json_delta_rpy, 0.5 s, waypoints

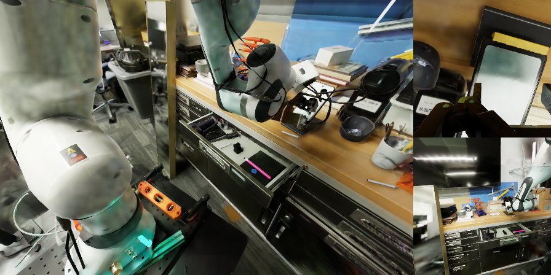R 627 -227 91, 68 -28 -68, 19 96 -20, 63. Camera -12 -297 429, 59 48 -65, 62 -79 -3

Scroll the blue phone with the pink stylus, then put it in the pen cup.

{"arm": {"position": {"x": -88.9, "y": 42.4, "z": -43.0}, "rotation": {"roll": -4.9, "pitch": 32.9, "yaw": 32.2}, "grip": 0.41}}
